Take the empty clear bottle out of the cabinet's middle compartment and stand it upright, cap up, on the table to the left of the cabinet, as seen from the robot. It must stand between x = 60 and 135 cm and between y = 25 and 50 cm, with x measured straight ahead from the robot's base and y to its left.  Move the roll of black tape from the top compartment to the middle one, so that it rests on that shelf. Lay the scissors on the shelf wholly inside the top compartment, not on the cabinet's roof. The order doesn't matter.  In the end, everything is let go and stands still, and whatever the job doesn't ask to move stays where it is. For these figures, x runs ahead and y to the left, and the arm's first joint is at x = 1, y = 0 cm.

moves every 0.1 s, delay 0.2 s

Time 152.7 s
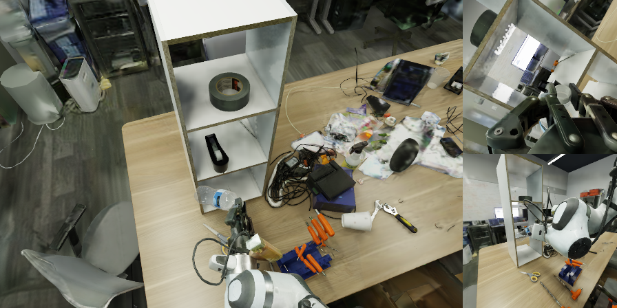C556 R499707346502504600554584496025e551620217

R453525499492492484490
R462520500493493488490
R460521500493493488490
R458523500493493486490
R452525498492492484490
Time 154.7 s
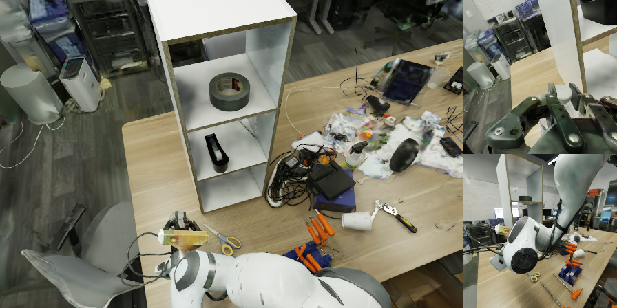C556 R447738350480531593594532509025e535635254

R460536533495492485490
R468528526496493489490
R469528527496493490490
R469529529496493489490
R468529532496493488490
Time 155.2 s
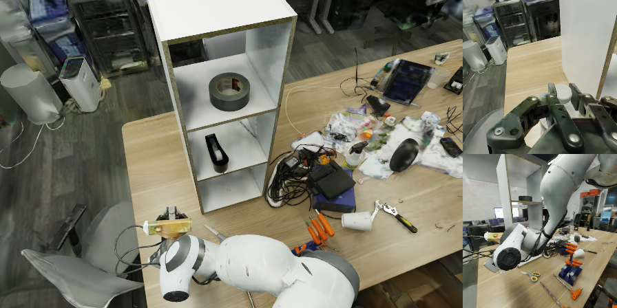C556 R437749360480538590597517515025e529646265

R471525528497493490490
R472526526497494492490
R475525522497494493490
R476523520497494493490
R478520518498494494490
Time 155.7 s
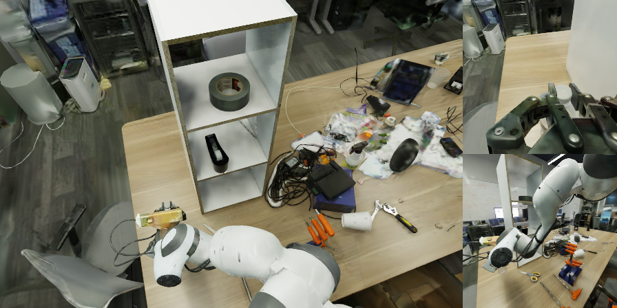C556 R430757369480542588598506519025e524656271

R481515514498495495490
R484514510498496496490
R486513507498496497490
R488512505498496498490
R489512504499496498490
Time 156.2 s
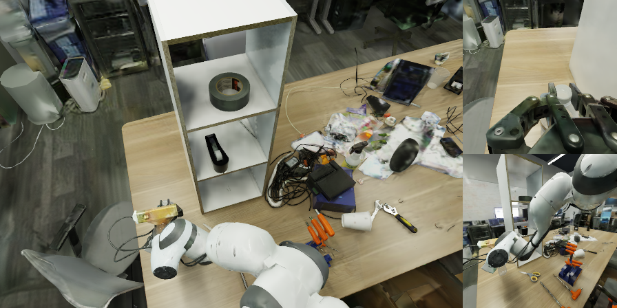C556 R427763373480544587598501521025e522663275

R490510504499496498490
R490510503499496498490
R491509503499496498490
R491507502499496499490
R491504502499496499490
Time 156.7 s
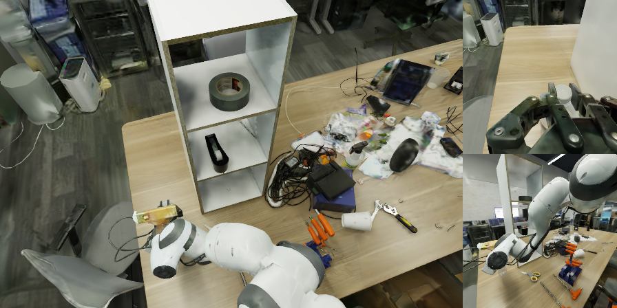C556 R426766374481545587598501521025e520666276

R491502502499496499490
R491501502500496499490
R491501502500496499490
R493501502500497499490
R495501501
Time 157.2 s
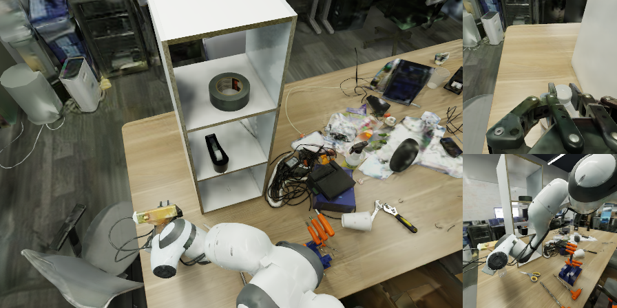C556 R425767375480546587598500522025e520667276

R497501501
hold
hold
hold
hold
